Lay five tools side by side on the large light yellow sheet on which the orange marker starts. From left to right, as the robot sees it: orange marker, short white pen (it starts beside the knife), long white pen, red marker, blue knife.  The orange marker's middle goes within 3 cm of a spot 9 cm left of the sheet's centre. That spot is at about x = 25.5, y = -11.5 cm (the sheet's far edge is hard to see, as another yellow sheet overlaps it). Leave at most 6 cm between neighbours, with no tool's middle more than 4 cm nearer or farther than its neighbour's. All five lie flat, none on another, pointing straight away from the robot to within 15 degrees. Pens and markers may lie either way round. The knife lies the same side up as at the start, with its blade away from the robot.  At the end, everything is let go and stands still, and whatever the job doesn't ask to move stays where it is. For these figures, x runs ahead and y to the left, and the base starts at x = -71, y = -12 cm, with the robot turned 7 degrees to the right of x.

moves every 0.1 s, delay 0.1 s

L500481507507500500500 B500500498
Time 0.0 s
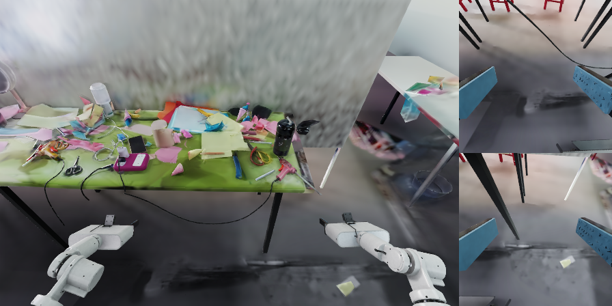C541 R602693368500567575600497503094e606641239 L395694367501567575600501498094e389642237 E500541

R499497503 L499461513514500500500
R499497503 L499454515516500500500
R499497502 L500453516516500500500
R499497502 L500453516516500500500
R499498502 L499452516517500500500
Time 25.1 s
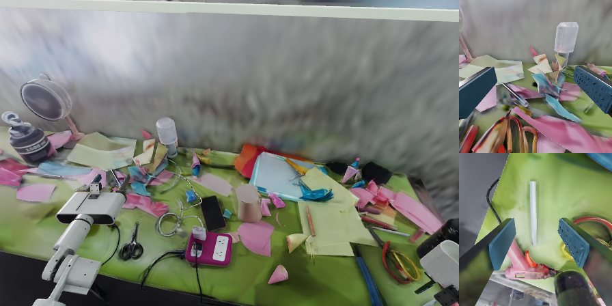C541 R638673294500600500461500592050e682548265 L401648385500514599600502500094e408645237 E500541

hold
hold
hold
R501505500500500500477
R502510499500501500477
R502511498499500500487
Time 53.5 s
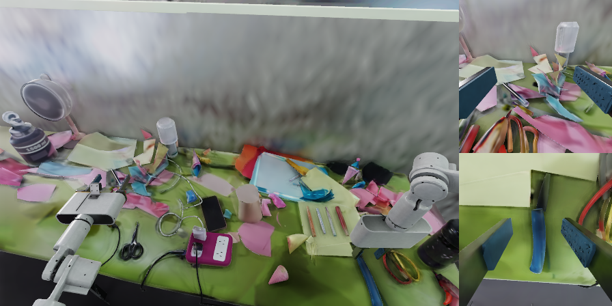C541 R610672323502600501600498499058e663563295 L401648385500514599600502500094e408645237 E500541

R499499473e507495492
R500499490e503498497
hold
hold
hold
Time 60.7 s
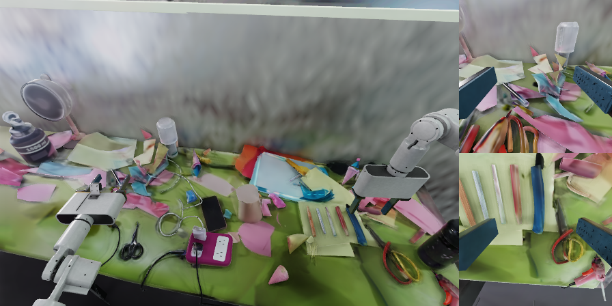C541 R618654353500600499600500496094e658574299 L401648385500514599600502500094e408645237 E500541

R501476471
R501488484
R501498497
hold
hold
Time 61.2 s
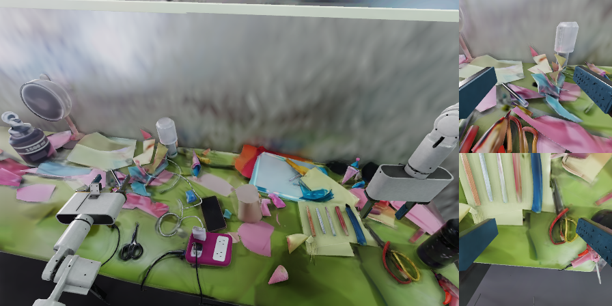C541 R618646344500600499600500496094e664569294 L401648385500514599600502500094e408645237 E500541

hold
hold
hold
hold
hold
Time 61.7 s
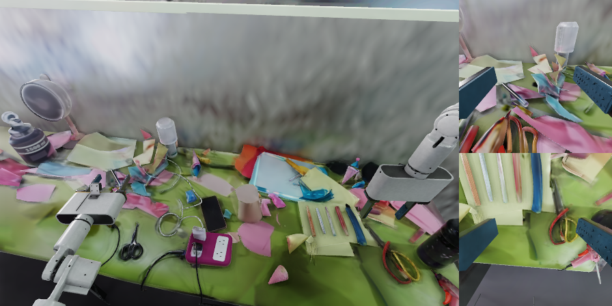C541 R618646344500600499600500496094e664569294 L401648385500514599600502500094e408645237 E500541

hold
hold
hold
hold
hold
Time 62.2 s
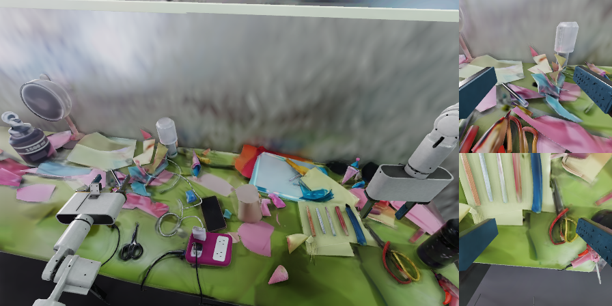C541 R618646344500600499600500496094e664569294 L401648385500514599600502500094e408645237 E500541

done
